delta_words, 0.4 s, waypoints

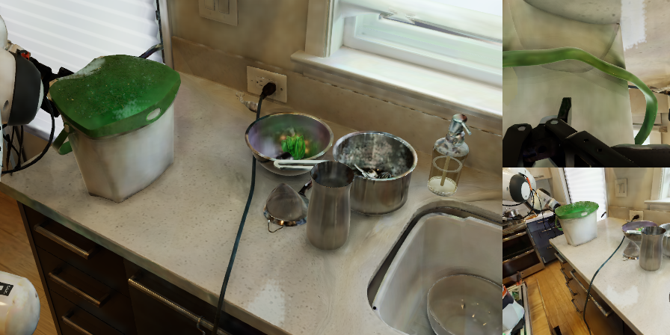R -373 718 1188, 85 52 -11, 12 1 99, 83. Camera 836, 0 60 80, 100 0 0

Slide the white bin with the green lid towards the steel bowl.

R right 48 down 9 near 40 ccw 2 tipright 2
